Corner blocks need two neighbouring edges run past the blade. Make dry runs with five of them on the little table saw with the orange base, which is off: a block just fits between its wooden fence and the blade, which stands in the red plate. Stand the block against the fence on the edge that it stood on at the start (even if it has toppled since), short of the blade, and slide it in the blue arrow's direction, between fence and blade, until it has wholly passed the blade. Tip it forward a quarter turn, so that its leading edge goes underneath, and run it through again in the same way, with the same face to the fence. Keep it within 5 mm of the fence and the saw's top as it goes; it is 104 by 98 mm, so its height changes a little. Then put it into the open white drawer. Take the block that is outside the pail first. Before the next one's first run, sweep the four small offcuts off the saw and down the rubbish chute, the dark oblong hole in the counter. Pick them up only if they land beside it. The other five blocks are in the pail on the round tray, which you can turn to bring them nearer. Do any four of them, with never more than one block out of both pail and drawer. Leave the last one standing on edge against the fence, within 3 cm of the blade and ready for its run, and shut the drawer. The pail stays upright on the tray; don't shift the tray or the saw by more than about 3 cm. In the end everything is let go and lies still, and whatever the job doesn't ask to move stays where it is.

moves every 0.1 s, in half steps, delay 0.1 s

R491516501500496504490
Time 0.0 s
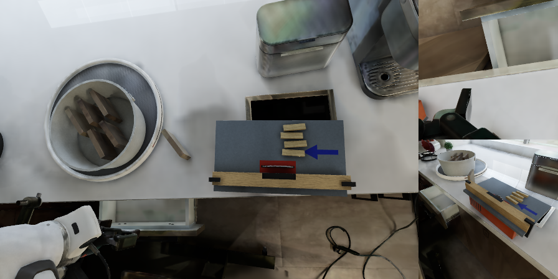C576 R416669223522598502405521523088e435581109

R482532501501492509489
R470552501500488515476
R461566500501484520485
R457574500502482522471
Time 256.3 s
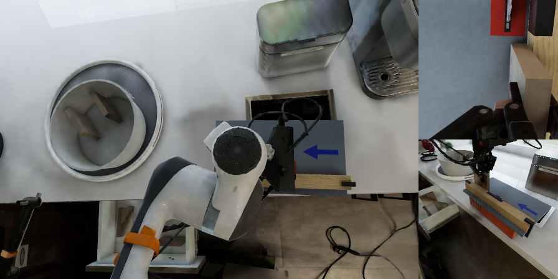C576 R493680261501600501495501400017e450577154

R493496501
R495494502
R499492504
R500492504
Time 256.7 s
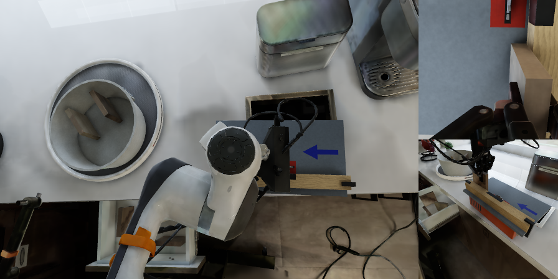C576 R491680261501600501495501400017e450577154

R503494503
R503496503
R506496502
R506496502
R504496501
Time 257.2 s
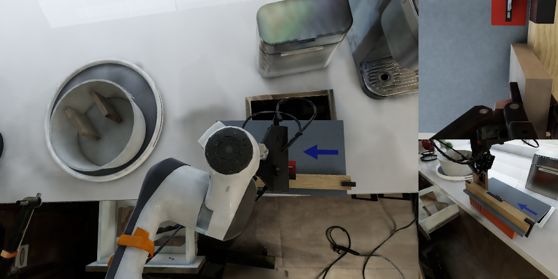C576 R491680261502600501495501400017e450577154

R503496503
R503496503
R501498503
R501498503
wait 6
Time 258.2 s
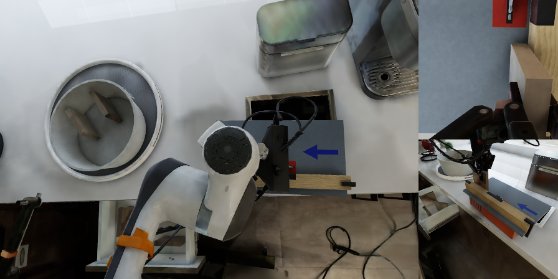C576 R491679261502600501495501400017e450577154

hold
R500506500502500501490
R502510501501500503490
R502510501
R502510501
R500510500501500503523
R500508500501500503523
R499508502501500503523
R499506502501500503515
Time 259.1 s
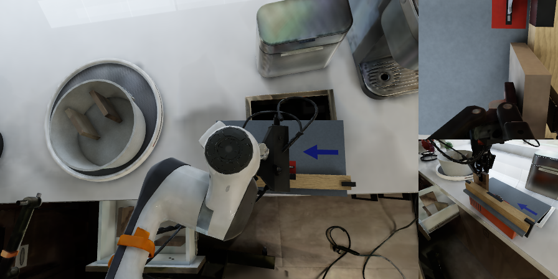C576 R492680261502600501495501400034e450577154

R497506501501498503506
R497504501
hold
hold
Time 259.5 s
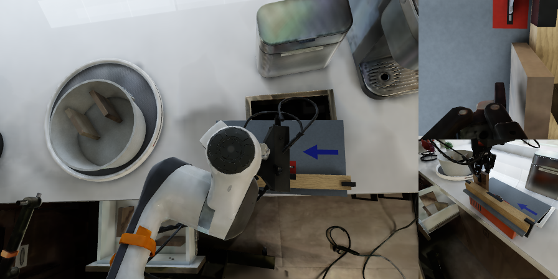C576 R492680261501600501494501400040e450577154

hold
hold
hold
hold
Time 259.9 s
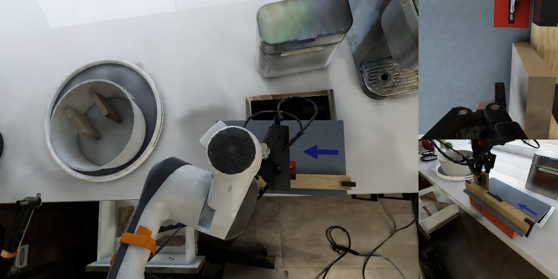C576 R492680262501600501496501400040e450577154

R501500498501500513500
R501500498501500529500
R503498497501500541500
R506496496498500549500
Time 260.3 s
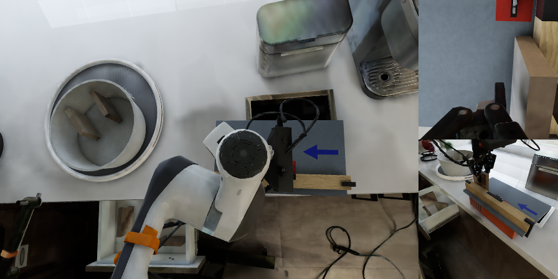C576 R491681261490599504495503400040e452577155

R508494501496498552500
R506492507496498552500
R504494510498496553500
R504494510497496555500
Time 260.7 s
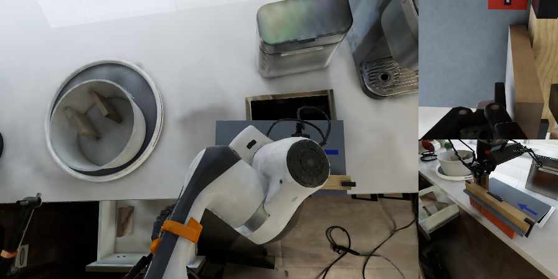C576 R491680260464593505494503400040e456579160

R504494510497496555500
R507492509497496555500
R507492509497494555500
R507492509497494555500
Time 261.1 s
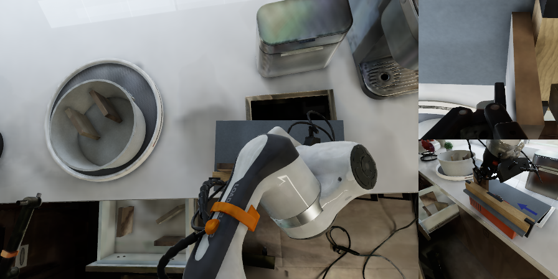C576 R491680260443582506493503400040e462583167

R507492509497494557500
R508492507497494557500
R509492506497494540500
R509494506497494525500
